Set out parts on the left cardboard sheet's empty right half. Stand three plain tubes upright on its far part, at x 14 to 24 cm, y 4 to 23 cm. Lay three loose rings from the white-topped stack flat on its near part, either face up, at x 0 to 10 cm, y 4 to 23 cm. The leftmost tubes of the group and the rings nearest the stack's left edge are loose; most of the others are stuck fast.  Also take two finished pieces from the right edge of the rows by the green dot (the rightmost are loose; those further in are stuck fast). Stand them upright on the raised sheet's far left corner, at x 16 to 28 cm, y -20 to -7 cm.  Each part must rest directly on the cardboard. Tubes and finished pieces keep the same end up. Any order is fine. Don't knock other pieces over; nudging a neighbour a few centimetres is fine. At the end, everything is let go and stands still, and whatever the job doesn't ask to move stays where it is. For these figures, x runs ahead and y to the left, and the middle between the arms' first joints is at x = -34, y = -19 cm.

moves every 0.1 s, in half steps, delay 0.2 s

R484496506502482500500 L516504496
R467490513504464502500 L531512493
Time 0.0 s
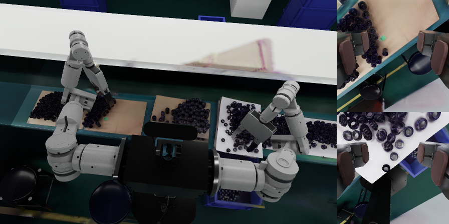C561 R618785361497600495562498421101e669733338 L406761421503600492569492428102e374719396

R463488516506438503500 L569524487498512500500e507496505
R463490516507418505500e463510536 L599532482496524500500e519492510
R467492513506414503500e463514532 L608536477498538502500
R465494512509414505500 L620536478502550500500
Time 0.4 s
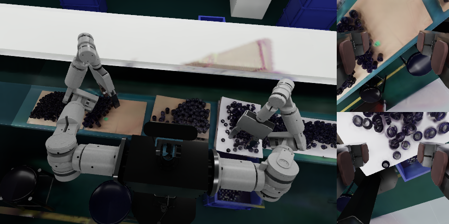C561 R612784363498600498590501457101e665732343 L420765419503600491562491422102e379719397

R469494511509414505500 L624538477504556500500
R473496509508414503500 L624540475504560500500e579506508
R473496511508414503500e477512514 L624540475506558497500e579508504
R473496511506414503500e475516515 L622538477508554497500
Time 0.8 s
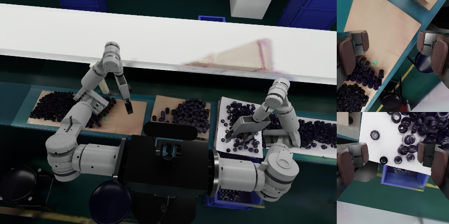C561 R608783365497600501599503515101e661734347 L442771415500600493531494405102e392720399

R469498509507414505500 L612534476508542497500
R469498511507414505500 L600530478506530497500
R463500514506418503500 L579526482504518500500
R455502517508420503500e466514522 L563522488502508500500
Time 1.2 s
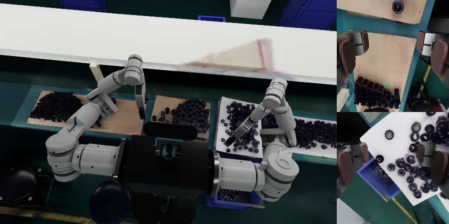C561 R602783367494600503567502574101e658735349 L467778410500600499496499400102e407722399

R461502514504454504500e460520522 L541514492e539512490
R467500509500488504500 L525508493e529514491
R481500506 L514506495
R492500503 L502504498
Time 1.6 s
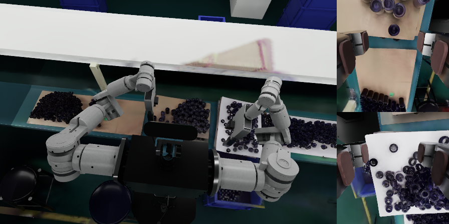C561 R595783370491599504527499596101e653737352 L479782408500600501489501401102e416723398

hold
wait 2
R500510500500500500460 L502514500498500500460
R504522502500500500460 L502526500498500500460
R506538499 L500538498498500500505
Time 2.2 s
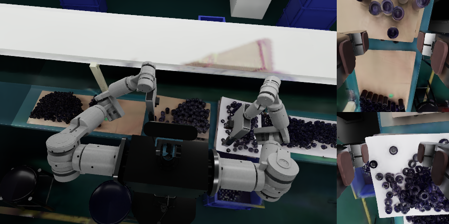C561 R594784371490599503527499596052e652738352 L480783408500600500489500401054e417724397

R506550499498502500491e503542466 L500544498
R504554498498502500492e498544464 L500550498
R498550496500500500507 L500552498
R500540496 L498550498
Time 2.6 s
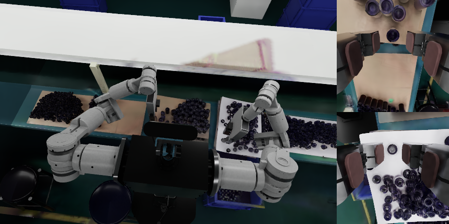C561 R595792371491600503527500596049e653743347 L480790408500600500489500401060e416728396

R502530498 L496546498e500544478
R500518500 L498534498500500500472e506540479
R500512498 L501524494498500498473
R500508498 L500514498
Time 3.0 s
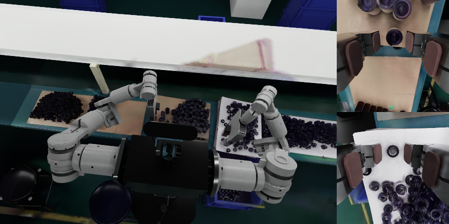C561 R595800371491600503527500596055e654748342 L480801408500600500489500401034e414735393

R500504500 L500508500
R500502500500500502506 L500504500500500500505e511514489
Le513516489
L502502496
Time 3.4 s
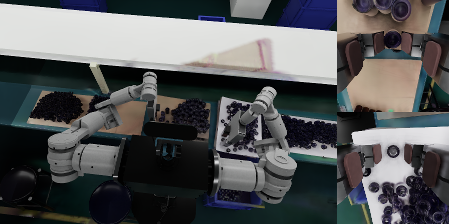C561 R595801370490600503527500596054e655748341 L480802408501600500489500401031e414737391

hold
R500500500500500500506e492504503 L498492500
Re492506503 L498484500
L500462500
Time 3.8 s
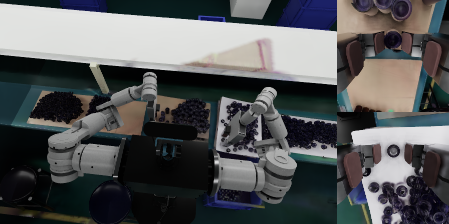C561 R595801371490599503528499596053e655749340 L480803408500600499489499401032e416738391

R500500500500500500505 L500444500e525474508
L502442502
L504448502
L502470502
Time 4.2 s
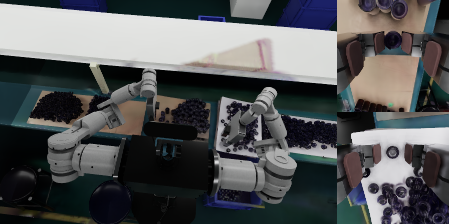C561 R594801371490599503527499596053e654749340 L479794408500600499489499401032e418735392

R500500500498500500506 L502492500
hold
hold
hold
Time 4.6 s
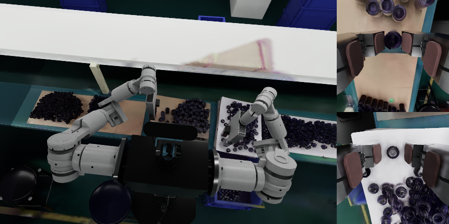C561 R594801371490599503527500596049e654749340 L480789408501600500489500401032e420732393

R500500500500500500505
hold
hold
R500500500500500500506
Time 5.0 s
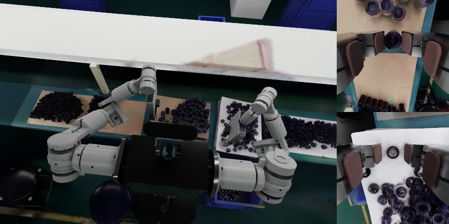C561 R594801371490599503527500596050e654749340 L480789408501600499489499401032e420732393

R500502500 L485500510
L470500517
L437508537
R500502500500500500505 L411516551
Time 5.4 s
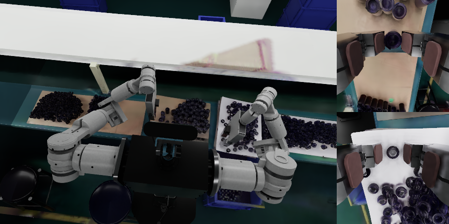C561 R594801371490599503527500596050e654749340 L478789409501600499489499401032e418732393

L395528559
L389536560
L387540560500496502500e393506495
L388540562e398500490
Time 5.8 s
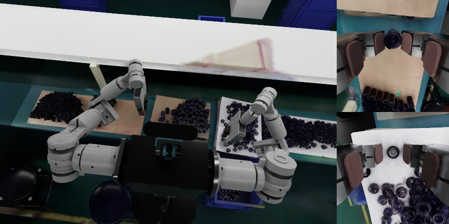C561 R594801371490599503527500596049e654749340 L460793419501600499488499401032e402734394

L386540562
L387540560
R500500500500500500506 L401544550
L414550543
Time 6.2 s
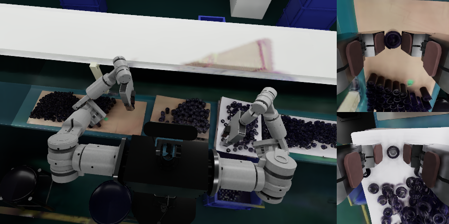C561 R594801371490599503527500596053e654749340 L435802434500600500489500401032e381735391

L443552530
L462552518
L483538506
L490526501
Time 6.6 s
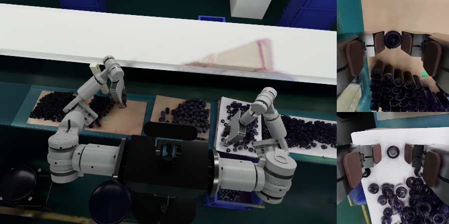C561 R594801371490599503527500596051e654749340 L422813441501600500490500401032e372737388

L498512500
hold
hold
R500500500500500500505
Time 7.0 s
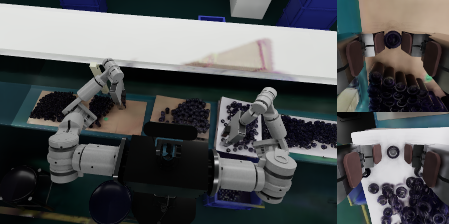C561 R594801371490599503527500596051e654749340 L421816441500600500490500400032e371738387

hold
hold
hold
hold
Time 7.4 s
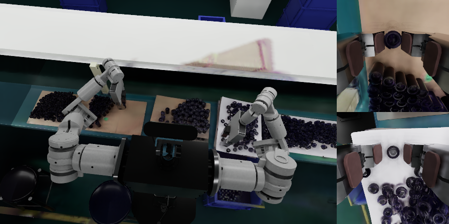C561 R594801371490599503527500596051e654749340 L421816441500600500490500400032e371738387

hold
hold
hold
hold
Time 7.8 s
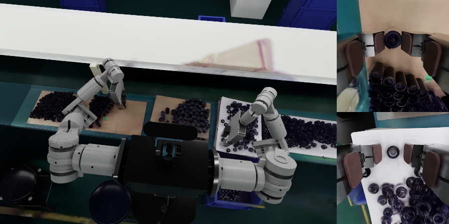C561 R594801371490599503527500596054e654749340 L421816441500600500490500400032e371738387

hold
R500500500500500500505
hold
R500500500500500500468 L500504500502500500521
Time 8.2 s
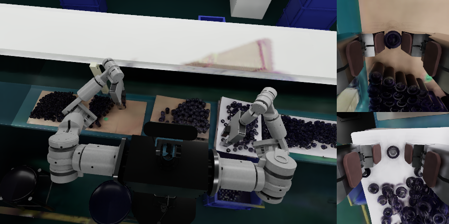C561 R594801371490599503527500596054e654749340 L421816441500600500490500400032e371738387

R500500500500500500471 L500506500502500500521
R500502500 L500494498500500500506
R500506500 L500482500
R500506500 L500460500
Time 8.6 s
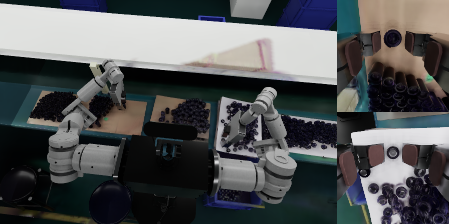C561 R595801371490599503527500596019e654749340 L421817441500600500490500401051e370738386

R500506500 L500438502
L487436513506484501540
L472442523510468501540
L467460528512454501524
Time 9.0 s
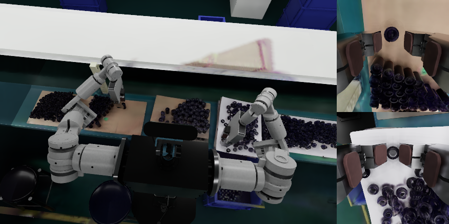C561 R595802371490599503527500596021e654750339 L420806442500600501495501400076e371735388

L463474530514444503511
R500492500 L461482528514446503500
R500482500 L461486528514450503500
R500464502 L466490524510468501500
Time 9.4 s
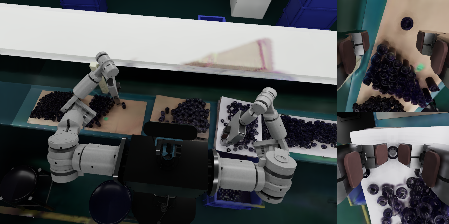C561 R595802371490599503527500596021e654750340 L413799447497599509528510405102e370735388

R500450502 L472494519504484500500
R498448502 L479496514502494500500
R498450502 L487498509
R498472502 L494500505
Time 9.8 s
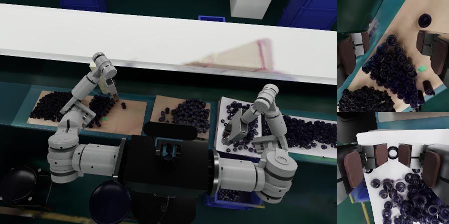C561 R595795371490599503527500596021e653746345 L406798452493599514547515413101e369736387

R498492504e489500509
Re490504503
hold
hold
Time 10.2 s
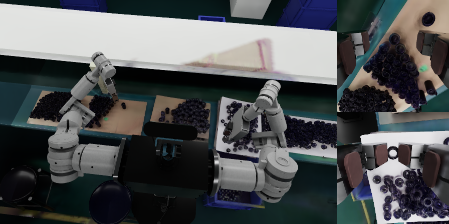C561 R595790371490599503527499596021e651744349 L405798452493599514547516413101e368735387

hold
R480496504 L498510502498498500460
R461494508 L498520504496498502460
R417490517 L498532504
R384486524500500502500 L498542504
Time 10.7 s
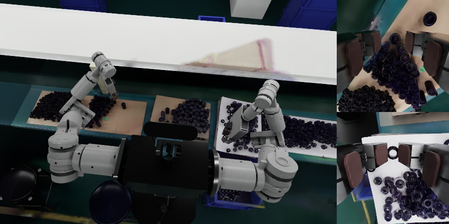C561 R591789371490599503527500596021e645743352 L404800453493599513548515414062e368736387

R366488528503498508500 L498550500
R360492528503498510500 L498552498
R360494528503498512500e404504528 L498550496
R360496528505498514500e409510517 L495546494
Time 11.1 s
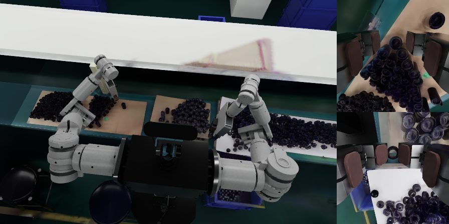C561 R568787376487599504528500596021e631742361 L405807455493599513548515414061e368739385

R358498527506500517500 L495534494500500500471
R360500526504500518500 L496524496500500500472
R362500526504498520500 L498514498
R362498526506498519500 L500508498
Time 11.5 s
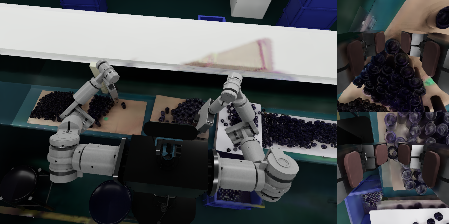C561 R539786383476597508528499596021e614743365 L404815454493599514548515414032e367742382

R364500526506500519500 L500504498
R362500524504500522500
R362500524504500520500
R364500524506500519500
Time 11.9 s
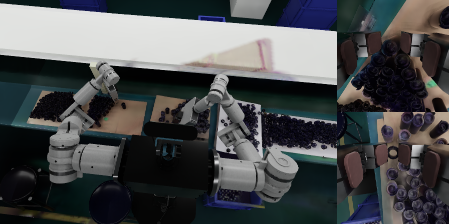C561 R509786390461591512528499596021e603746364 L404816454493599514548516414032e366743382

R364504524506498517500e467500495 L500492500
R364510522504498518500e468492501 L502484500
R368530524503500514500 L502462502
R371546517503500512500 L502444502
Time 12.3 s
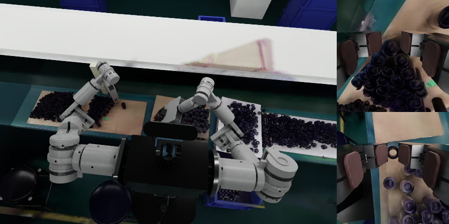C561 R480786396448584516527499596021e594748361 L404816454493599514548515414032e366742382

R376564509503498510500 L504442504
R382578506501500508500e463500488 L504448504
R396582505e464486500 L502470504
R414582509 L502490502
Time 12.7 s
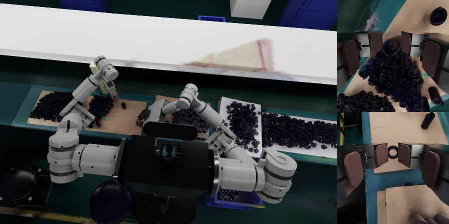C561 R452796400441578518527499596021e583750357 L404806454492599513548515413032e367738385

R434572503
R452562499
R476544502
R492532503 Le508508497
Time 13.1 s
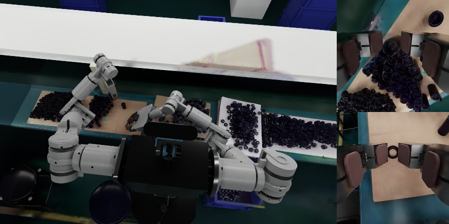C561 R435812401439578517527500596021e576747357 L404803454492599513548516414032e368737386

R496514500 Le508508497
R500504500
hold
hold
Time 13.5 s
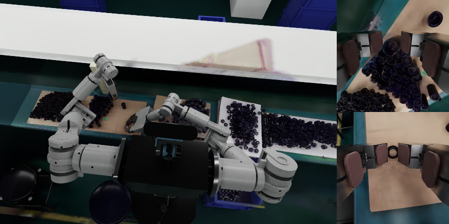C561 R432817401440578517527499596021e575745358 L404803454492599513548515414032e369737386

R500504500500500502533 L516496498
R500506500500500502533 L536492496
R508488499500500500510 L578482494500494498500
R514464499e516478522 L612476491500490498500
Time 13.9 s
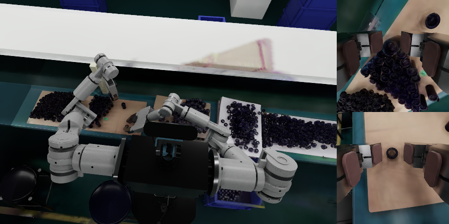C561 R433818402440578518528500596050e576745358 L406803454492599513548515414032e372738387

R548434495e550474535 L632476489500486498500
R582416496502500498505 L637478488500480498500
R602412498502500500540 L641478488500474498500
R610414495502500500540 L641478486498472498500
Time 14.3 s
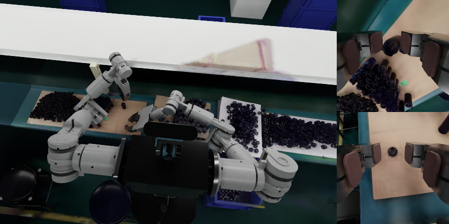C561 R442806400440578518527499596053e585742363 L433798451492599512559514420033e392735393

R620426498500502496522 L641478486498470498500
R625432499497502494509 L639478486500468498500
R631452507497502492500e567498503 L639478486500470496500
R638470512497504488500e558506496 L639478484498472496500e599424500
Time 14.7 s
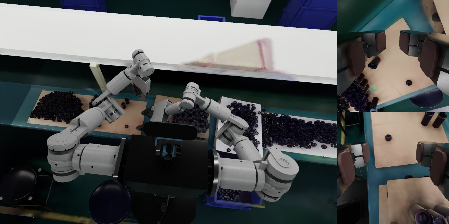C561 R467790398442580517528500596101e602739367 L461794448491599508577512437032e417727395

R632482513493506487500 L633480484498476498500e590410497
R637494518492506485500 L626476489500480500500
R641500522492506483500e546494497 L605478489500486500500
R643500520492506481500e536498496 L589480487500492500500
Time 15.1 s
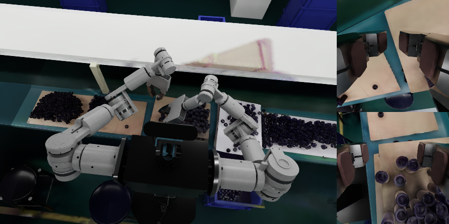C561 R496787400451586515531502595101e614737368 L489790446491599505588510453030e436710394

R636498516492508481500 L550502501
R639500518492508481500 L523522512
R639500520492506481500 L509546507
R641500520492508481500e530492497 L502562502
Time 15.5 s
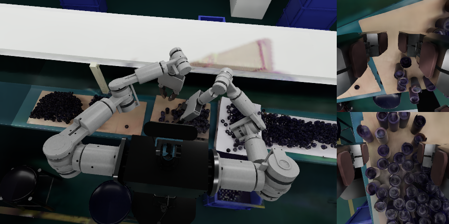C561 R525787403465593511536502593101e623734368 L504791444492600505589509456033e444692393

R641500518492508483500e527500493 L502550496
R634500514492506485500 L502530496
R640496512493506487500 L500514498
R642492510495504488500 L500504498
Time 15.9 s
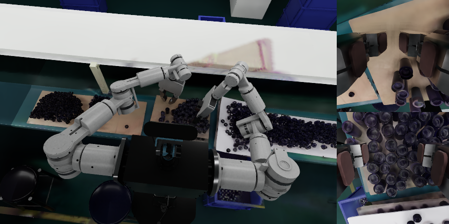C561 R555787407478597507540502592101e632731367 L504801444492600505589510456033e445695393

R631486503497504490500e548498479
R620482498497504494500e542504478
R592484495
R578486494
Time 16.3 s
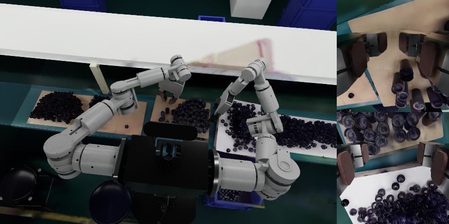C561 R580785408485599505542502591101e642729364 L504801444492600505589510456031e445696392

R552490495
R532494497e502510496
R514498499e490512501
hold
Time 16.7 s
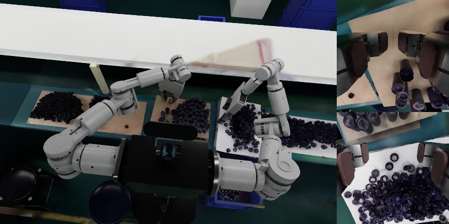C561 R596782407486599504543502590101e649729359 L504801444492600505589510456033e445696392

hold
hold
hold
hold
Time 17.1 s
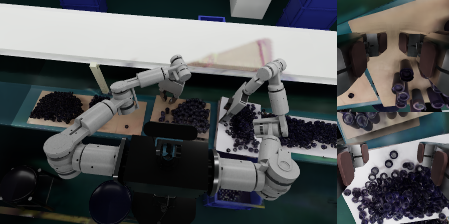C561 R596782406486599504543503590101e649730359 L504801444492600505589510456033e445696392

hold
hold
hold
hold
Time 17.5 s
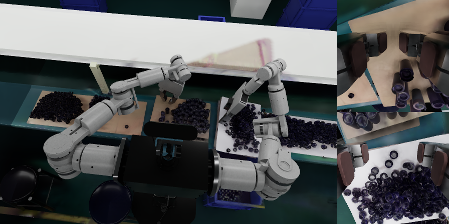C561 R596782406486599504543503590101e649730359 L504801444492600505589510456031e445696392

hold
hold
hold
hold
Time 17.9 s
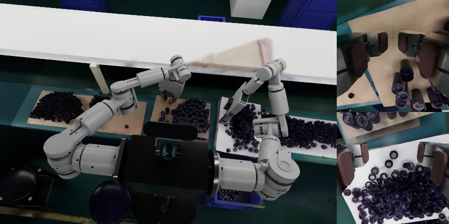C561 R596782406486599504543503590101e649730359 L504801444492600505589510456033e445696392

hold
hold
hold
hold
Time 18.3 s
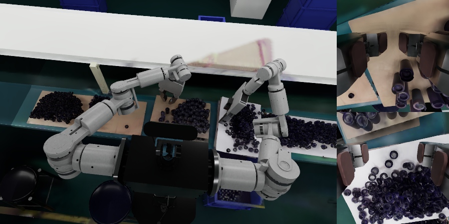C561 R596782406486599504543503590101e649730359 L504801444492600505589510456033e445696392

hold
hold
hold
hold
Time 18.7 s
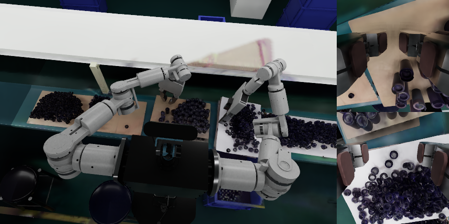C561 R596782406486599504543503590101e649730359 L504801444492600505589510456030e445696392

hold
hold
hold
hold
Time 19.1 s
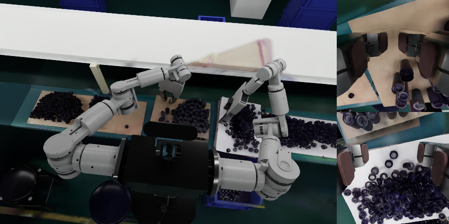C561 R596782406486599504543503590101e649730359 L504801444492600505589510456031e445696392

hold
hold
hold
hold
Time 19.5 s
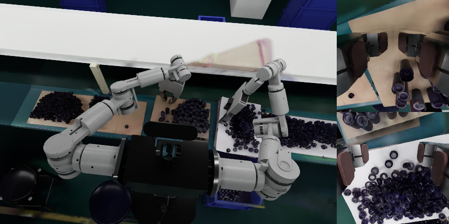C561 R596782406486599504543503590101e649730359 L504801444492600505589510456032e445696392

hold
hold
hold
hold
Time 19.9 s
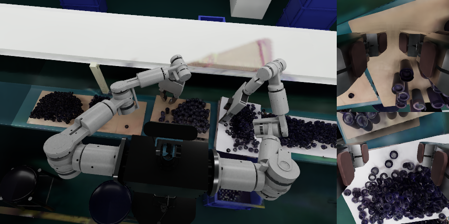C561 R596782406486599504543503590101e649730359 L504801444492600505589510456031e445696392

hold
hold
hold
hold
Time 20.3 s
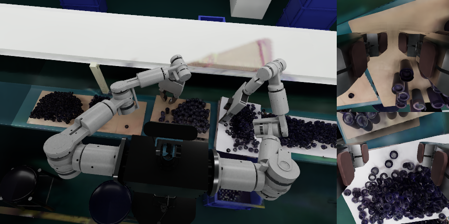C561 R596782406486599504543503590101e649730359 L504801444492600505589510456030e445696392

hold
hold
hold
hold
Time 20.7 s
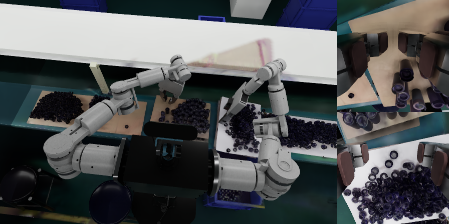C561 R596782406486599504543503590101e649730359 L504801444492600505589510456033e445696392

hold
hold
hold
hold
